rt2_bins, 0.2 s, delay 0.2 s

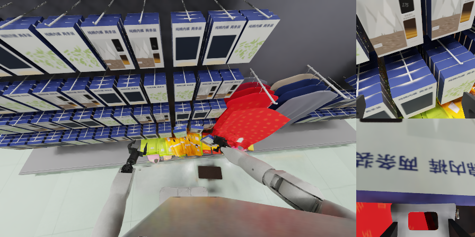R 572 -301 507, 77 3 -64, 20 94 29, 40. L 462 342 658, 95 -17 -25, -21 -96 -17, 89. Base. Camera 158 57 1488, 53 0 -85, 0 -100 0

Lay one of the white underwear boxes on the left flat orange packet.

0 109 117 119 149 128 108 232 128 128 128 128 128 128 3 128 128 128
